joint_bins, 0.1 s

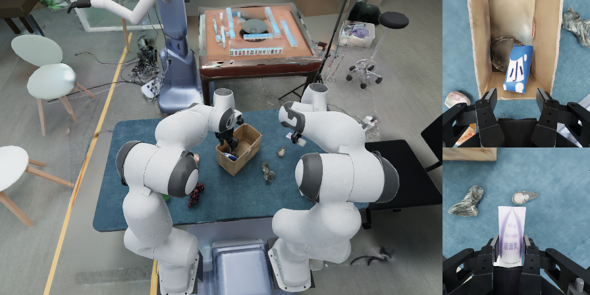R joints -29 -6 17 -135 2 129 -103, 480 -347 228, -1 0 -100, 71 -71 0, 31. L joints -17 8 -8 -122 -4 124 -23, 474 2 198, -13 -3 -99, -70 -70 12, 56. Camera -181 38 1169, 56 -1 -83, -5 -100 -2

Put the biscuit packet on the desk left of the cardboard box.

128 128 128 128 128 128 128 0 128 128 128 129 128 127 127 168
